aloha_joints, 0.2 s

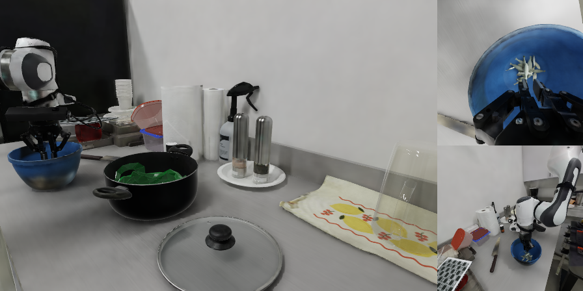R joints 11 30 22 -130 -26 156 -10, 422 311 79, -2 1 -100, -90 43 3, 17. Camera 239 -596 368, 68 68 -29, 71 -70 2
[0.184, 0.529, 0.382, -2.268, -0.448, 2.715, -0.183, 0.20]

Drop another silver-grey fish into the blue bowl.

[0.131, 0.401, 0.414, -2.316, -0.402, 2.667, -0.204, 0.29]
